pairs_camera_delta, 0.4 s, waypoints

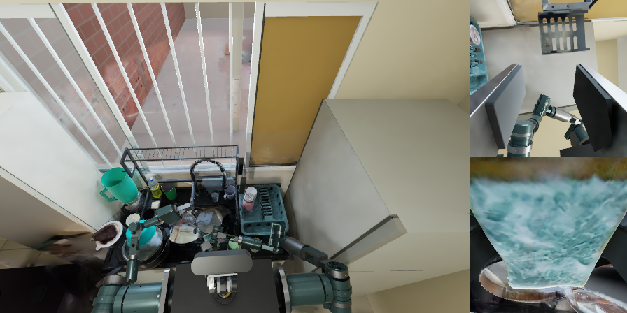R -153 584 1303, -13 43 89, -90 33 -29, 80. L -266 289 1110, 92 -37 12, -11 -55 -83, 35. Camera 1544, 1 -65 -76

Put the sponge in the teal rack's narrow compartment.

R: position x=+0 y=+5 z=+5 rotation rx=+0.0 ry=+0.1 rz=-0.1 grip=-5 | L: grip=+1
